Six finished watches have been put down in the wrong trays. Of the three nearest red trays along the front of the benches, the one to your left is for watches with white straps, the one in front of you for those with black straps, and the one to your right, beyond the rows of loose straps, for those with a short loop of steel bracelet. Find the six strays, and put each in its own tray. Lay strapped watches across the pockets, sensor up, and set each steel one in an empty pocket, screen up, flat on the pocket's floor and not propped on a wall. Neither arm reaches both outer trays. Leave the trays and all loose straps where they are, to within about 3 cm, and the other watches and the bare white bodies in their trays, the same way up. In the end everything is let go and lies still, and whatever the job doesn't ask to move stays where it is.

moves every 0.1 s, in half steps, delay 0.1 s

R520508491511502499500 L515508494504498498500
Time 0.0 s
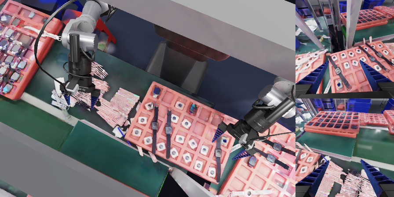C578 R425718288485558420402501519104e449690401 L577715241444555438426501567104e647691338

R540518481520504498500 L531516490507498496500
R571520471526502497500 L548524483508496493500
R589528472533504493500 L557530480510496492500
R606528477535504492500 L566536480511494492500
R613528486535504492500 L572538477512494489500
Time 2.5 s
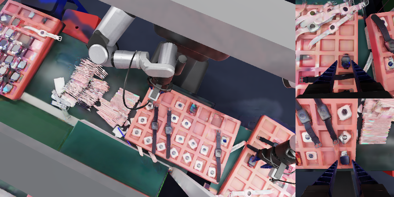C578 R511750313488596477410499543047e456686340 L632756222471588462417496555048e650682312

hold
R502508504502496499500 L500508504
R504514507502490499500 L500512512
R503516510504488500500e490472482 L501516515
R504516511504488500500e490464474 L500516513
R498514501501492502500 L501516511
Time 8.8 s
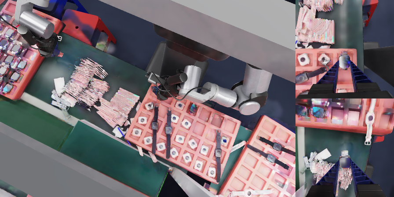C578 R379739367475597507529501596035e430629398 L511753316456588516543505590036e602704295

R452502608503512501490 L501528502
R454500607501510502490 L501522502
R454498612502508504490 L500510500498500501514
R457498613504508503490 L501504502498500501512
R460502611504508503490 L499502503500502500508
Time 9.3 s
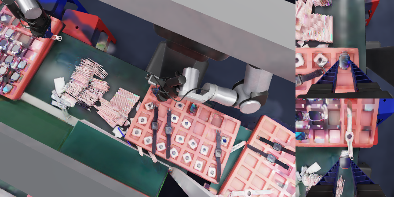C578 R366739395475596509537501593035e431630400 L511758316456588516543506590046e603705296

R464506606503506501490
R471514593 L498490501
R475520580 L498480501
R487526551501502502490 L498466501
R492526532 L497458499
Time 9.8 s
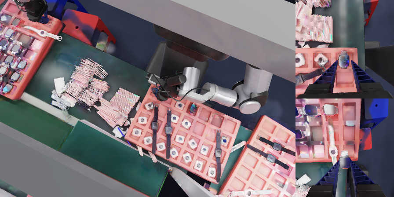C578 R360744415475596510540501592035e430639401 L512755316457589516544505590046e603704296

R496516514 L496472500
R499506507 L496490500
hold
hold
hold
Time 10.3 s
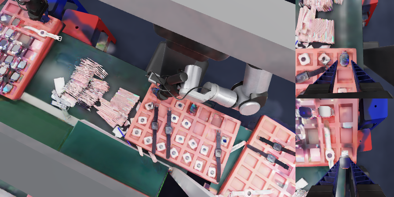C578 R359746416474596510540501592035e430644402 L511751316456588516544506590046e601704295

R502514508
R500526516
R500530513
R498526508
R497522504
R498518501
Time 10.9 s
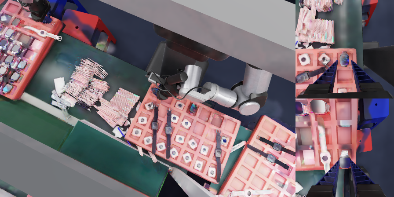C578 R359752419474596510540501592035e430651401 L511751316456588516544506590046e601704295

R497514499
R499512498
R498506496498500501514
R498502496498498501513
R500500500500500500509
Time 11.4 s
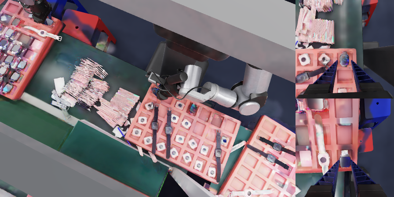C578 R359755418474596509539502592046e430655400 L511751316456588516544506590046e601704295

hold
hold
hold
R500490500
R500480500
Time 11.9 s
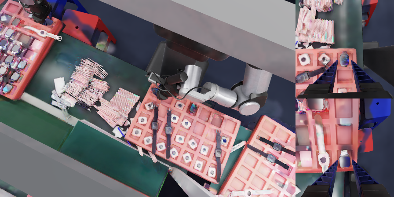C578 R359754418474596510540502592047e430653401 L511751316456588516544506590046e601704295

R499466503
R503462501
R501476502
R503496501
R503502501
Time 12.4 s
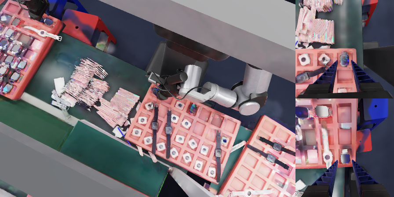C578 R359747418474596510540501592047e430646402 L511751316456588516544506590046e601704295

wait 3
R508488482501490497500
R516476462502480495500
R522476431499468494500
R530484409497462495500
R539492392496458493500
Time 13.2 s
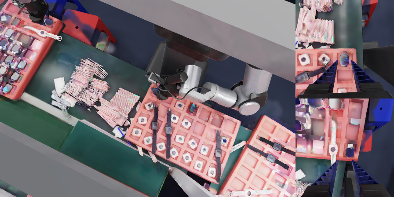C578 R363743407476597506520499598047e430637401 L511751316456588516544506590046e601704295

R542498386498454492500
R546500384499454494500
R546498384497454495500
R551498385497454495500
R553498389498454496500
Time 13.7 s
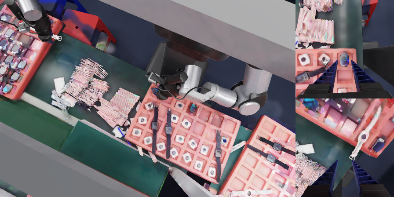C578 R375743379481598497478499598047e431630399 L511751316456588516544506590046e601704295

R556498390498454496500
R559498391498454496500
R564498392499454498500
R568498395499454498500
R572498397499454498500 L504496491501492497500
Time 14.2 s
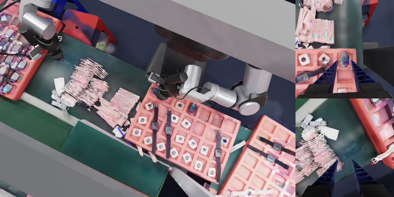C578 R391743353486599491440499580047e430632396 L511751316456588516544506590046e601704295

R571498400497454499500 L510490481503484496500
R576498402497454499500 L515484474503476496500
R579496407497454499500 L520484471503472494500
R584496408496454500500 L524486464502470492500
R585496413496452502500e494542476 L525488459502466492500e508486482
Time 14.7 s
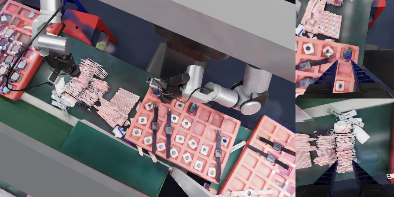C578 R408743332491598485414500552047e428637391 L515748311458590510526501597046e602704295

R590498419496452500500e493546474 L531490456502464492500e513482477
R593498424493454499500 L536490453500464491500
R595498432494454501500 L539494454500462491500
R599496430493454499500 L540498456500460491500
R604498441493454499500 L543500458500460491500e522478477
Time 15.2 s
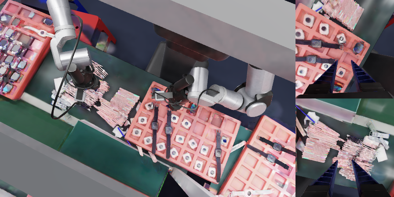C578 R434743310499597478400500507047e426648382 L525746298465594497487499599046e606701292

R606498447493454499500 L544500460500460491500e524472469
R611498458493452499500 L548500462500464491500
R611498462490454499500 L549500469502464492500
R617498480491454496500e509542475 L552500470504460491500e528480485
R617498493491452496500e511542478 L552502474505460493500e529472477
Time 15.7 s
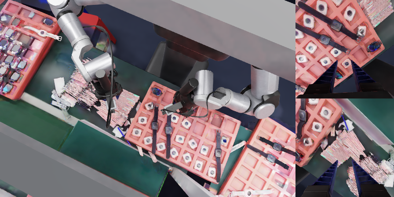C578 R462743300510596472406500465047e428657373 L537746289476596488451499587046e611698290

R618498511490454494500 L552502478502464492500
R615500524490454494500 L552502490505462493500
R615502535492454493500 L550504504506462494500
R614500542492454490500 L551508513506462494500e532480496
R610506547492454489500 L546508518507464496500e532474487
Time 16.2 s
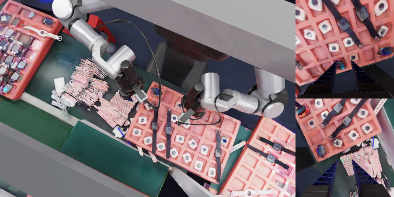C578 R492743306528592472429500430047e430666369 L551747288487598487423499563046e618695289

R606512549492454489500 L543508520506470494500
R588522545491460491500 L534510525507476496500
R570530537490468494500e518546513 L529510520505480497500e523484496
R541532525492480498500e516540516 L520512512502484499500e519474485
R522530515493490499500 L514516508502494499500
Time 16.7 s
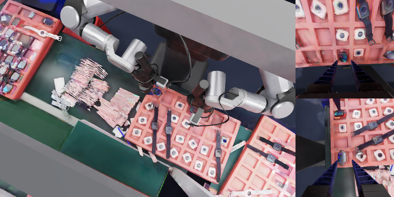C578 R511747314541588474454496411047e433673370 L558749292492599489411498545046e624692289

R508518507 L506510503
R504508507 L504504500
hold
hold
R499508498 L503508501
R499514498500502500500 L503516501
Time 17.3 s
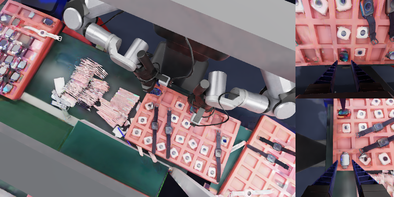C578 R513751315542587473457493410047e435677372 L559751293492599489410498544046e626690288

R499518498 L503518501e502482483
R500518500 L503518501e500476475
R500518500 L502516499
R501518502 L502516499
R501518502 L502516499
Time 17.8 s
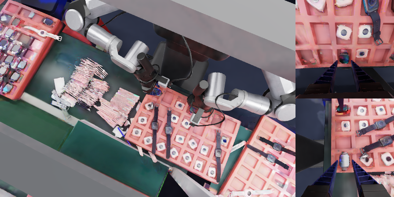C578 R513755315542587473456493411047e436679372 L559756293493599489410498544046e626687286

R500518500 L501518502e498488488
R500516500 L501516502e496486484
R501514502 L502514499
R501508502502502499477 L500508500499500498478
R501504502502502499477 L500502500499500498478
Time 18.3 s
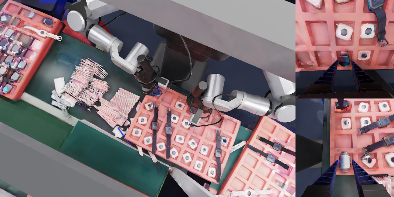C578 R513758315542587473456494411037e436680373 L560759293493599489410499544037e626686284

R500500500500500500487 L500500500500500500487e498488488
R500500500500500500490 L499500498498500501489e499484485
R500492500500500500490 L499492498498502501489
R500484500500500500490 L500484500500502500489
R499480498 L500480500
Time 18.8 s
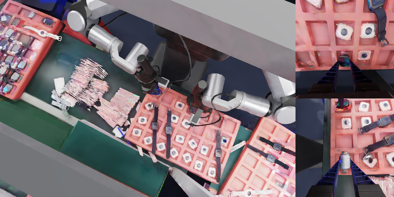C578 R513757316542587474455494411035e436680373 L560758293493599489410499545036e625684283

R498478496 L498478496
R499486498 L499486498e496482484
R500494496 L498494496e498484488
hold
hold
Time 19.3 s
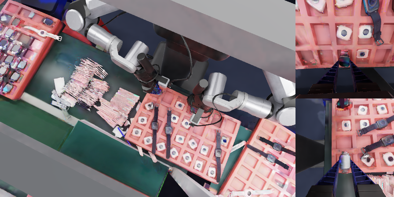C578 R513755315542587473455494411035e435678372 L560755293493599489411499545036e625682281

hold
R494482494502504499490
R489464492504508498490
R470456475505524497490
R455460463507538496490
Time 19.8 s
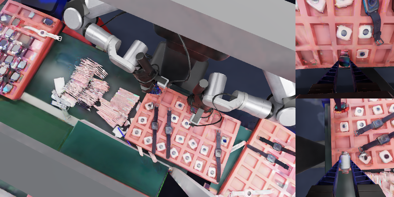C578 R510749314541587473447499415035e434675372 L560755293493599489411499545036e625681280

R436458449502546499490 Le496486489
R426456444500552500490 Le495484487
R421462443497554499490
R420468441498554501490
R409480447500554500490
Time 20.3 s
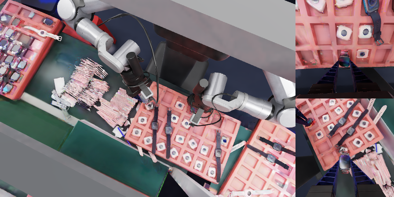C578 R494740301527587459416500445035e431670374 L560755293493599489411499545036e624680279

R405482447498554501490e500502509
R396492459499556503490e500506513 Le495486487
R396498468500556500490 Le495484487
R387502480500556500490 L497488499500504500490
R380502488500556500490 L493478499500508500490
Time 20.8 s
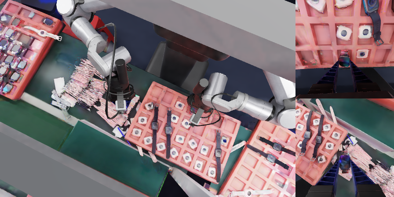C578 R465737289501587450400500499035e431669376 L560755293493599490411499545036e623678277

R379502504500554500490 L486472492498514501490
R381502515501554502490 L483474489500520500490
R384502529501552502490 L476476486499528498490
R387500539501550502490 L473476483497530499490
R388502550501550502490e501492540 L468476488498534501490e469470472
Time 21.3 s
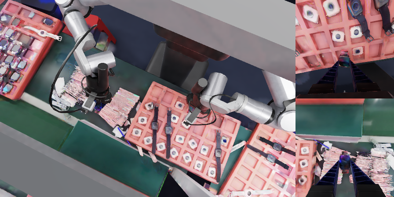C578 R438738293480587455409500542035e430666382 L556749292492599491421499561036e620675274

R392502557500548500490e501494540 L466476489500536500490e467468473
R396502564500548500490 L464480492499538498490
R398500564501546502490 L459484495497538499490
R402500567501544502490 L460488501499536498490
R402502572500544500490 L459490504499536498490
